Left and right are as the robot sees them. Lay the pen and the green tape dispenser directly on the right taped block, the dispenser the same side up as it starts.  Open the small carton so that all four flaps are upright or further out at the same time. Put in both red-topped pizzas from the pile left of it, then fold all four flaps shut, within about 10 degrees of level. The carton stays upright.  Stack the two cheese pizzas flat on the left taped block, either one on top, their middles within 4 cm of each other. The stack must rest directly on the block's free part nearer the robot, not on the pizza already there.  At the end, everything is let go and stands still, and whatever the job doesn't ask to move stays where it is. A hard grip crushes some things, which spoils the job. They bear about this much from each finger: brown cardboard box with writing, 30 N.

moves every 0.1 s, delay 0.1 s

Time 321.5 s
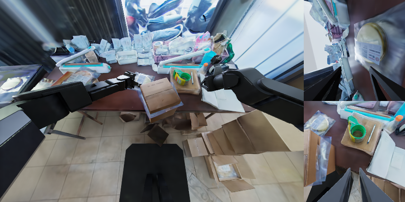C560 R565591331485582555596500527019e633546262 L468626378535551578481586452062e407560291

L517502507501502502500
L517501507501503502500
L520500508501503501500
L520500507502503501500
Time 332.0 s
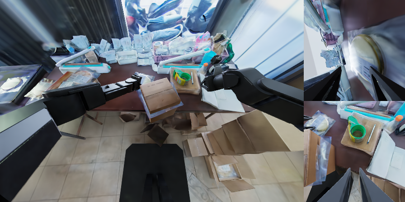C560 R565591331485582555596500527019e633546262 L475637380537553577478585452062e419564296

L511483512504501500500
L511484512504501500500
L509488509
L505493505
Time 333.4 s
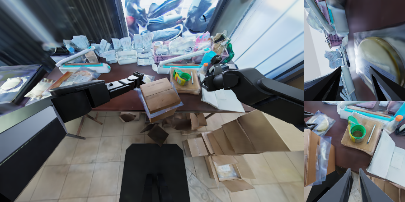C560 R565591331485582555596500527019e633546262 L479634385538549579478587456062e424564298

L499515496
L500515494
L502517492
L502518490
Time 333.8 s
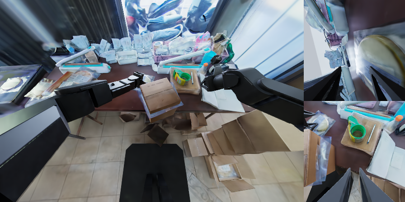C560 R565591331485582555596500527019e633546262 L479635388537548579478588457062e426565299

L501519489497500500500
L501518488497500500500
L501515489
L502513490
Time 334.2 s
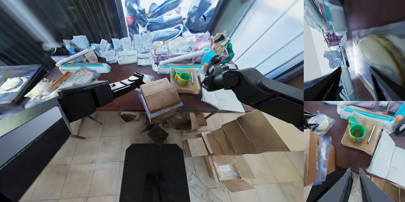C560 R565591331485582555596500527019e633546262 L479637387537548579478588457062e427565299

L502513489
L502513489
L502511490
L502509492
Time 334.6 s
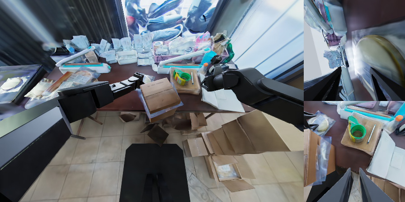C560 R565591331485582555596500527019e633546262 L479637387537548580479588457062e428566298

L502508493
L502507493
L496509490
L491511488
L480511483
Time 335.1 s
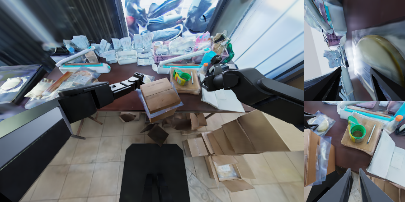C560 R565591331485582555596500527019e633546262 L480637386537547580480588457062e426566298

L472511478
L463511478497500502500
L461510482498499503500
L463510485498498503500
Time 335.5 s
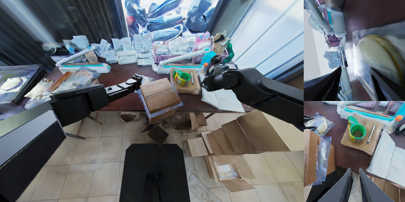C560 R565591331485582555596500527019e633546262 L476637381541547578481588457062e421567295

L471510489498498503500
L473510490498498503500
L473510490498498503500
L471510489498498503500
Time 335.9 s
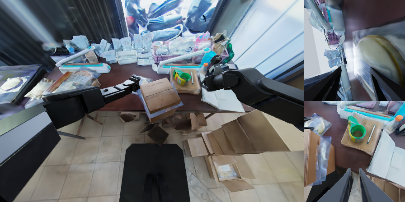C560 R565591331485582555596500527019e633546262 L473637378541547579481588458062e416566293

L471510490498498504500
L472509491498498504500
L472509491498498504500
L472509491498498504500
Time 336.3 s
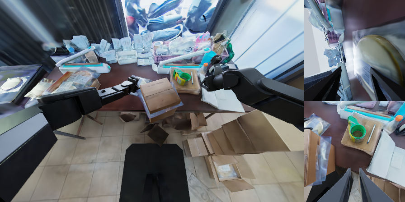C560 R565591331485582555596500527019e633546262 L470637377540547579481588457062e414566292

L475509492498499503500
L477509494498499503500
L479510495498498504500
L479510495499498504500
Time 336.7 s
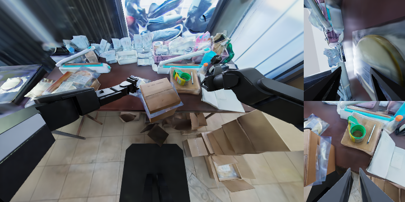C560 R565591331485582555596500527019e633546262 L469637376541547578481588457062e413566291

L479509495499498503500
L479510495498498503500
L479509495498498504500
L479509495498498504500
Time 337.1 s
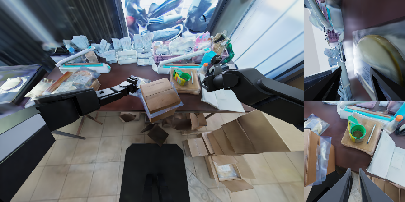C560 R565591331485582555596500527019e633546262 L469637376541547579481589458062e412566290

L468509489497498504500
L456509483497498504500
L447509478497497504500
L446509478496497504500
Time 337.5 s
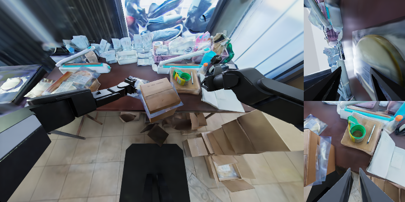C560 R565591331485582555596500527019e633546262 L461637372540548579480588457062e407565288

L452509474494496505500
L455509471493495505500
L459509467493496504500
L461508467492496504500
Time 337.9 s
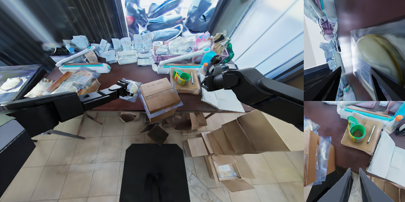C560 R565591331485582555596500527019e633546262 L451638366535552578479585452062e398562283

L463508466492496504500
L464508465492496505500
L466508463492496504500
L467507462492497504500
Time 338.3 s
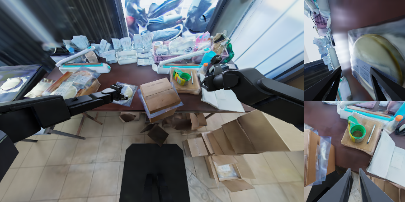C560 R565591331485582555596500527019e633546262 L440638355529559575479580445062e389557276

L468507462492496504500
L470507464492496503500
L477507472494498502500
L479507475494498503500
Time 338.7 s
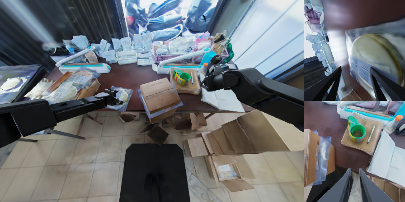C560 R565591331485582555596500527019e634546262 L433638345526565572479576439062e383554270

L480507476494498503500
L480506476495498503500
L482506481496498503500
L484506483496498502500
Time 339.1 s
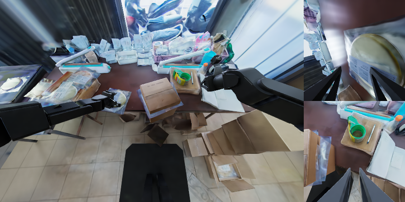C560 R565591331485582555596500527019e634546262 L431639341524567571479574437062e381552268

L484506483496498502500
L482506482495498502500
L482506482495498502500
L482506483496498503500
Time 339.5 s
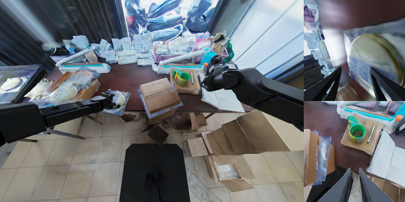C560 R565591331485582555596500527019e634546262 L430639339523568569480573435062e380551266

L483506483496498503500
L484506485496498502500
L485506487497498502500
L486506489497499502500
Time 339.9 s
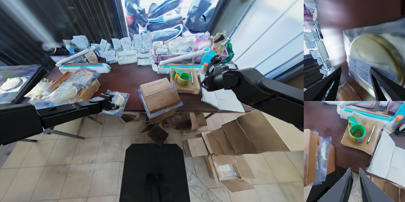C560 R565591331485582555596500527019e634546262 L429639337522569569480573434062e379550265

L486506489497499502500
L486506489497499502500
L486506489497499502500
L486506490497499503500
L486506490497498503500
L486506490497499502500
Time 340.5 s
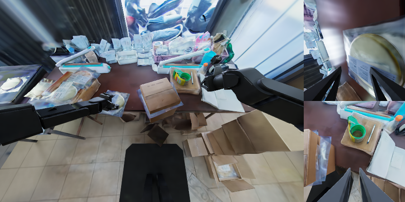C560 R565591331485582555596500527019e634546262 L429639337522569569480572434062e379550265

L487506490497499502500
L486506490497498502500
L486506490497498502500
L487506490497499502500
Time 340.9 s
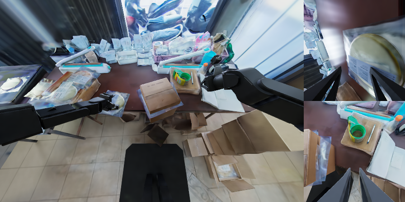C560 R565591331485582555596500527019e634546262 L429639336523569569480572434062e379550265

L488506485497499502500
L488506480497498503500
L489506474497499503500
L491506473497500502500
L492506479497500502500
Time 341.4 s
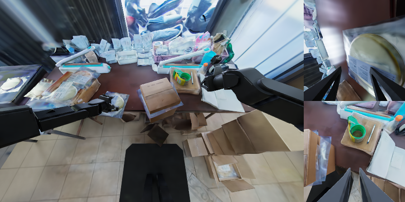C560 R565591331485582555596500527019e634546262 L428639332521569569481572434062e378550264

L492506485497500502500
L491492489497500502500
L491479490497500502500
L490465495
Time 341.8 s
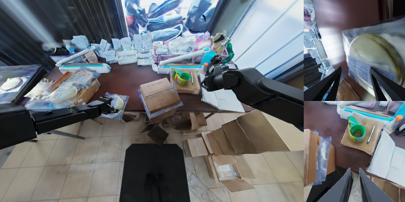C560 R565591331485582555596500527019e634546262 L428639327520573566479569430062e376548262

L492455506
L495460514504500499500
L496473514505500499500
L493484510503498500500
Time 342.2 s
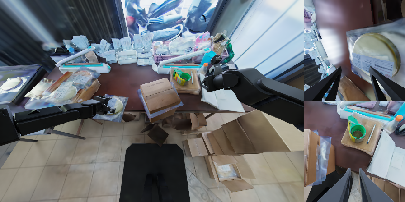C560 R565591331485582555596500527019e634546262 L428632326521574564478567430062e374543259

L492486510503498501500
L493485510503499500500
L494485510503499500500
L493487509503498500500
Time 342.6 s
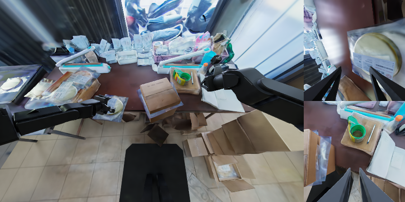C560 R565591331485582555596500527019e634546262 L427630327520573565478568430062e373542259

L496492505
L498496502
L499497502
L499497502
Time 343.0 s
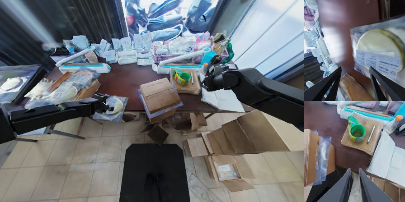C560 R565591331485582555596500527019e634546262 L426628328520572566479569431062e373541259

L499498501
hold
hold
hold
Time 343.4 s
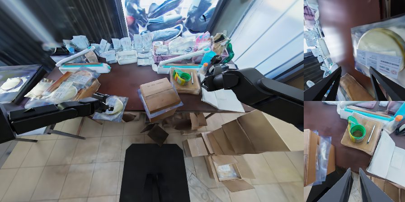C560 R565591331485582555596500527019e634546262 L426628328520572566479569431062e373541259

hold
L501501486506496499528
L501502473513492498528
L503516449510493498516
L505523443507493498500
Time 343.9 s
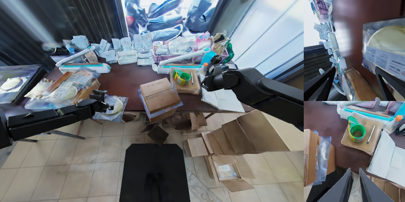C560 R565591331485582555596500527019e634546262 L425624325513556582489583445089e372543255

L505518449509493498500
L506516452510493497500
L507528455510496497500
L510537461510498497500
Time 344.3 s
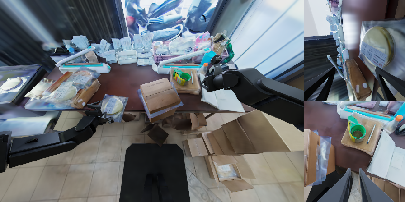C560 R565591331485582555596500527019e634546262 L424624310505536593498593465089e374553248

L507547469511499499500
L504549474513500500500
L500549481512499502500
L500546485512500503500
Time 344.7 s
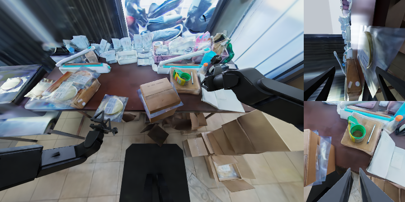C560 R565591331485582555596500527019e634546262 L426635304505516599502599484089e381567245

L500532500506500502500
L501524512499499503500
L504508519
L506504522
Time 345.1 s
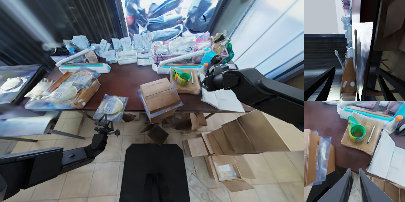C560 R565591331485582555596500527019e634546262 L424644306504509600500600491089e389578245

L511503519
L511506508
L510506505
L509506506500501500500
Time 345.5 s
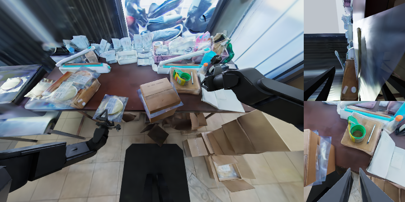C560 R565591331485582555596500527019e634546262 L424643312504507600500600493089e390578248

L510505508
L510505507
L509505506
L509505507
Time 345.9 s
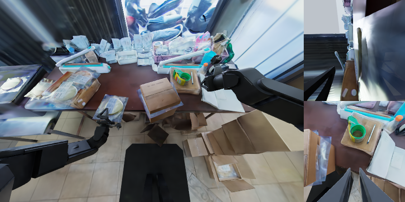C560 R565591331485582555596500527019e634546262 L424644315504507600499600493089e391578250

L510505507
L510505503
L510506500
L509506499
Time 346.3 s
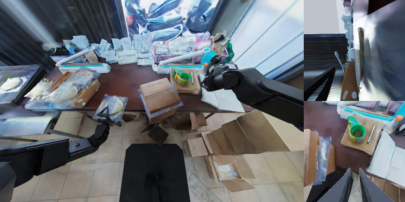C560 R565591331485582555596500527019e634546262 L424643317504506600499600494089e391579251

L509506499
L509505498
L510505499
L508504498
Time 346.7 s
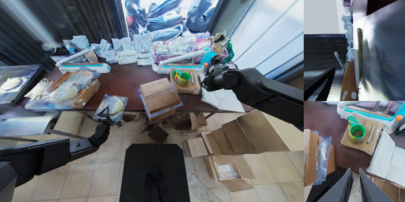C560 R565591331485582555596500527019e634546262 L426644318504507600500600493089e392579251

L504503498
L501502498
hold
L502500499
